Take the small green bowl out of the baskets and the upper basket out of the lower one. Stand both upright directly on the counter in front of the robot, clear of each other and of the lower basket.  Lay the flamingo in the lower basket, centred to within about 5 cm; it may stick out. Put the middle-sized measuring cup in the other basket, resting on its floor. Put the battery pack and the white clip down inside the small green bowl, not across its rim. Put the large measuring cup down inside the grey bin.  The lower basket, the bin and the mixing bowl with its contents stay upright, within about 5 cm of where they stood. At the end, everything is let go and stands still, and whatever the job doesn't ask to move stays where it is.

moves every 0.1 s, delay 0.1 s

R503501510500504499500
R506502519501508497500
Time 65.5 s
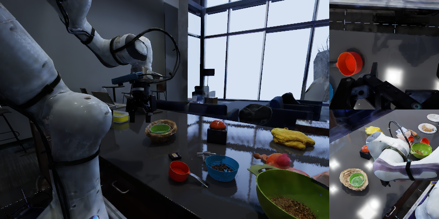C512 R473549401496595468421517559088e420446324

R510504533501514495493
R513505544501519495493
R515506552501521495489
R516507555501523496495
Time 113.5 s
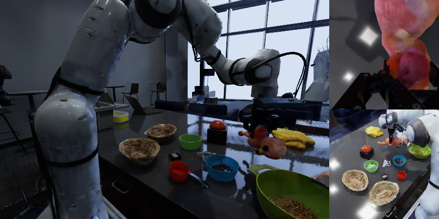C512 R595568405500600500400500502057e489461368

R496501500
R499503501
R501502501
R503502501
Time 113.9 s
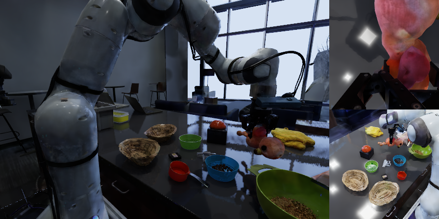C512 R593568405499600500400499502057e488460367

R504501501
R504501501
R504501501
R503501501
R503501501
R502501501
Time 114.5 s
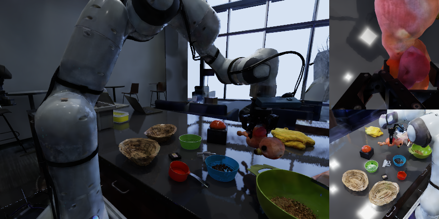C512 R594568405500600500400500502057e488460367

R502501501
R502501501
R501501501
R501501501
R501501501
R495496506
R489490510501502500490
R479482517502503500490
R471473521502504499490
R463467523503504499490
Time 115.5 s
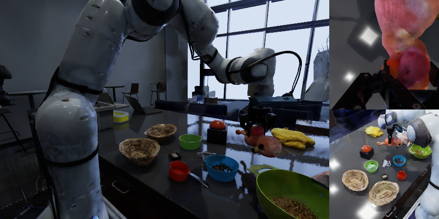C512 R592567408501600500400501504057e486459368

R457465523503504500490
R453468522503504500490
R451472522503505500490
R449481522502505501490
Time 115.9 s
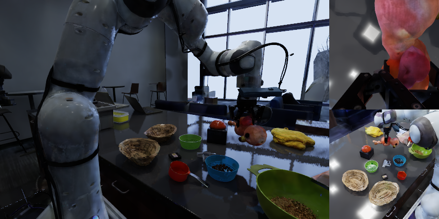C512 R584558417502600503400502509057e479454367

R449488523502505500490
R450493524502504500490
R452496524503504499490
R452497524503504499490
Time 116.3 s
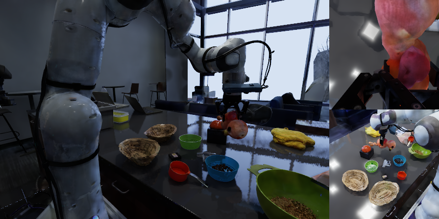C512 R571555426502600505401502514057e472450365

R453497523503504499490
R453496523503504499490
R453496524503505499490
R453496523503505499490
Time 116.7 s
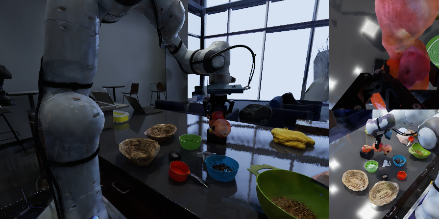C512 R559556435503600507402502518057e467448365

R453496523502505499490
R454496523502504499490
R455496523503504499490
R455496523503504499490
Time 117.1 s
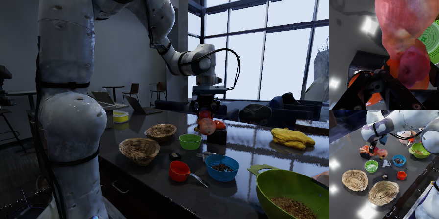C512 R547557444504600509403501523057e462446364

R456496522503505499490
R456496522503505499490
R456496522503505499490
R456496522502504499490
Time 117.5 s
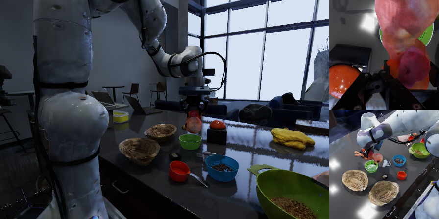C512 R535557453504599512404501528057e459445364

R457496522502504499490
R458496522502505499490
R458496522503505499490
R459496521503505498490
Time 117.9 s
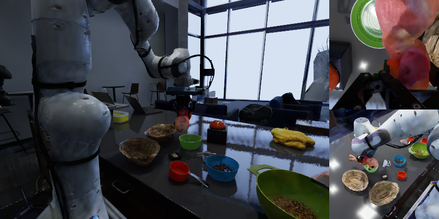C512 R522558462505599513405501532057e456445365

R459496521503504498490
R458496521503504499490
R459496521503504499490
R460498521502505499490
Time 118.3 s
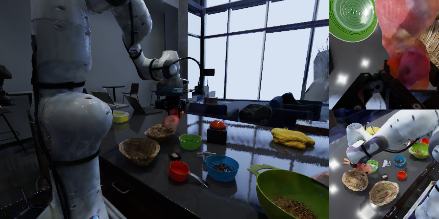C512 R510559471506599516407500536057e454445366

R462500521502505499490
R472509515502504499490
R483519508
R493528502
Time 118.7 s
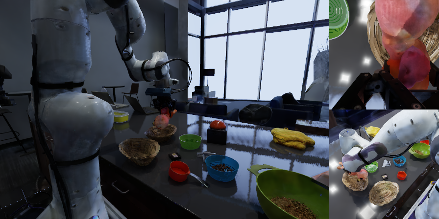C512 R499559477508598518408500540057e452445367

R499531500
R501527500
R501523501
R502518501
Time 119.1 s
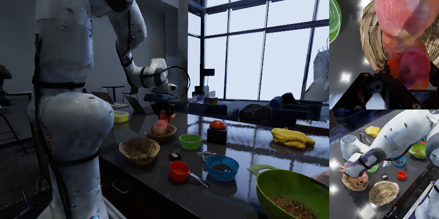C512 R498567477508598518408500540057e454446370

R502515500
R502513499
R502512499
R502509499
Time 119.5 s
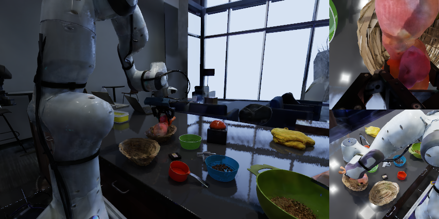C512 R498571478508598518408500540056e455447373

R502509499
R502510499
R502509498
R502508498
